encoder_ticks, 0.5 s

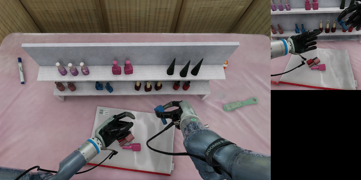R joints 114 -51 -15 -116 68 30 2, 396 -103 219, 45 84 -32, 58 -54 -61, 27, tips -28 94 114, -47 122 134, -43 80 86, -55 81 70, -70 83 57. L joints -53 -91 -6 -101 51 51 -81, 368 -15 189, 32 -78 54, 73 -16 -67, 26, tips 5 94 117, 22 121 139, 25 80 89, 38 82 73, 54 83 61. Camera 222 -27 857, 36 1 -93, 2 -100 0
3346,1470,1880,727,2819,2388,2075,27,-28,94,114,-47,122,134,-43,80,86,-55,81,70,-70,83,57,1443,1007,1979,898,2633,2631,1126,26,5,94,117,22,121,139,25,80,89,38,82,73,54,83,61

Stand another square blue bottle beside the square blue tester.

3346,1471,1880,727,2819,2389,2075,0,-28,94,114,-47,122,134,-43,80,86,-55,81,70,-70,83,57,1453,809,1874,969,2577,2603,1004,34,5,94,116,22,121,139,25,80,89,38,82,73,54,83,61
